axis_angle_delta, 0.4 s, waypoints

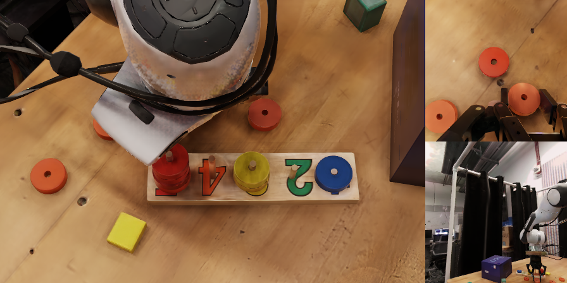R 529 -49 18, -26 27 -93, 72 69 0, 35. Camera 768 -289 581, -30 34 -89, 75 67 0

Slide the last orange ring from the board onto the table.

position: 0.1 0.0 0.0; rotation: 0.20 0.72 0.67 0.1; gripper: 0.6
